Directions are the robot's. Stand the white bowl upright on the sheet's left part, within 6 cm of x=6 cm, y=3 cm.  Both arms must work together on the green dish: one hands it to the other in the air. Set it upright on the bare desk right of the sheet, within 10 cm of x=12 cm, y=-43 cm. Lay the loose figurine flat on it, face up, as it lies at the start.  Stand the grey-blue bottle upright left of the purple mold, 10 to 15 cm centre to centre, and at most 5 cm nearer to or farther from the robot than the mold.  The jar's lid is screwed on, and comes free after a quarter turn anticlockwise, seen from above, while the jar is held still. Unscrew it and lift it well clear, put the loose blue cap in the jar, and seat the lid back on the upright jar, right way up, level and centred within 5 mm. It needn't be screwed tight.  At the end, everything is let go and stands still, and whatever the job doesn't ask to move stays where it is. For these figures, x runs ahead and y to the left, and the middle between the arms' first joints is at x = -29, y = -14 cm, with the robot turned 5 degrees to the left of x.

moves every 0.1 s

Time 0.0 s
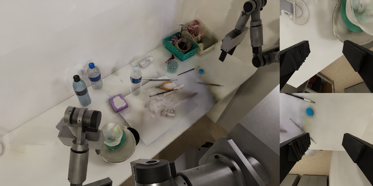C555 R621706458498600497576503565072e652687432 L446702321496600503599504488072e452678271

L500493501
L499484501
L506481514500498494468
L512480527499496488468
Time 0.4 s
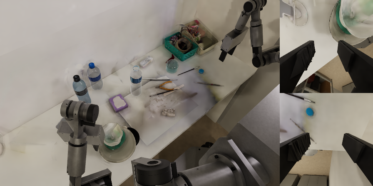C555 R621706458498600497576503565072e652687432 L449697325503600501599497490046e451676278

L515485535498496485492e495484536
L517490537498496484500e496484530
L512493526498496489500
L507494518500497493500
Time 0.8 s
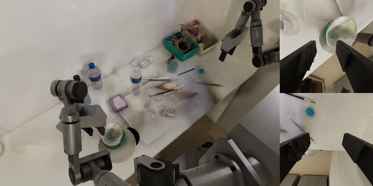C555 R621706458498600497576503565072e652687432 L455694337522597499597477497042e450671290

L503497509500499496500
L499498502
L498498500
L499498500
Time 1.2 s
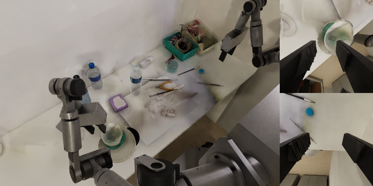C555 R621706458498600497576503565072e652687432 L456694339525597499597475497042e451671292

L499498501
L499498501
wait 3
L500509499
L501517499
